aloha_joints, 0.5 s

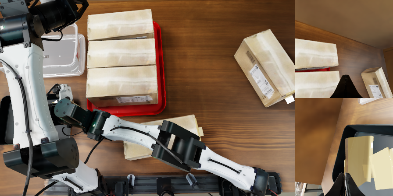R joints 68 152 123 10 -2 65, 262 427 118, 31 89 -35, 26 -43 -87, 4. L joints 12 103 116 -56 40 -18, 469 229 384, 68 -53 -51, -9 -74 66, 0. Camera 34 67 920, 30 1 -95, -4 -100 -2
[0.207, 1.804, 2.027, -0.973, 0.697, -0.312, 0.00, 1.181, 2.658, 2.146, 0.172, -0.035, 1.135, 0.04]

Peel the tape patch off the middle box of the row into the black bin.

[0.236, 1.822, 2.139, -0.977, 0.748, -0.287, 0.00, 1.203, 2.792, 2.325, 0.115, 0.006, 1.114, 0.00]
